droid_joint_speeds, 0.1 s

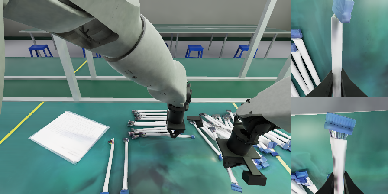R joints 31 -152 -12 126 1 24 30, 434 -220 80, 1 0 -100, 6 100 0, 13. L joints -50 185 30 -89 89 27 40, 579 -63 63, 1 0 -100, -99 11 -1, 11. Torso joints -520. Base. Camera 151 58 532, 84 0 -54, 0 -100 0

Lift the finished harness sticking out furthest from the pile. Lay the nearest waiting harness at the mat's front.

[0.00, 0.00, 0.00, 0.00, 0.00, 0.00, 0.00, 1.00, 0.08, -0.16, 0.02, -0.30, -0.75, -0.33, 0.06, 1.00, 0.000, 0.000, 0.000, 0.00]
